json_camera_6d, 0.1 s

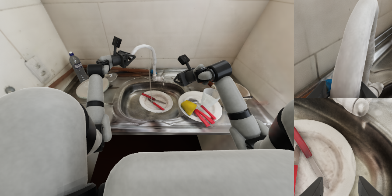R 171 -104 636, -43 1 90, 82 -42 40, 29. L -85 -242 652, 77 -38 52, 64 54 -55, 25. Base. Camera 523, -1 -70 -72
{"right": {"position": [0.171, -0.104, 0.636], "rotation": [-0.379, -0.909, -0.170, 0.818, -0.416, 0.397], "gripper": 0.029}, "left": {"position": [-0.085, -0.242, 0.652], "rotation": [0.068, -0.751, -0.657, 0.638, 0.539, -0.549], "gripper": 0.025}, "base": [0.000, 0.000, 0.000]}

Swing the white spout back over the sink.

{"right": {"position": [0.177, -0.109, 0.634], "rotation": [-0.376, -0.910, -0.176, 0.825, -0.415, 0.383], "gripper": 0.030}, "left": {"position": [-0.084, -0.242, 0.652], "rotation": [0.068, -0.751, -0.657, 0.637, 0.540, -0.550], "gripper": 0.021}, "base": [0.000, 0.000, 0.000]}
